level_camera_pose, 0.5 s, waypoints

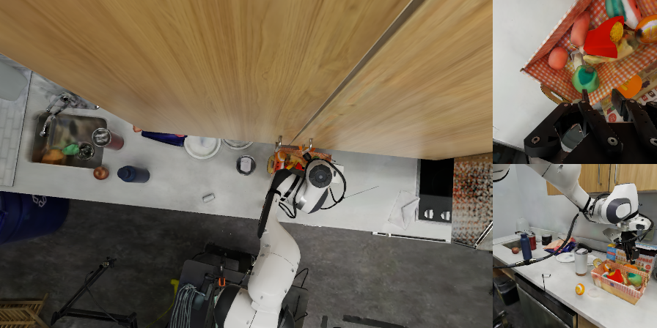R 272 1177 93, 17 97 16, -58 -3 81, 39. Camera 1357, -1 100 9, 100 1 0
R568794273517597516442497581039

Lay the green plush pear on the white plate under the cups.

R570799275534593514437511577073
